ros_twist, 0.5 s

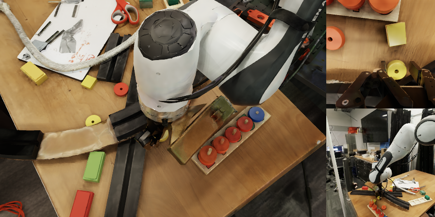R 614 42 11, 0 0 -100, 100 1 0, 45. Camera 778 199 596, -33 -31 -89, -70 71 1

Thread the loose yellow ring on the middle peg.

twist: {linear: {x: 0.000, y: 0.000, z: 0.000}, angular: {x: 0.00, y: 0.00, z: 0.00}}
gripper: {position: 0.044}
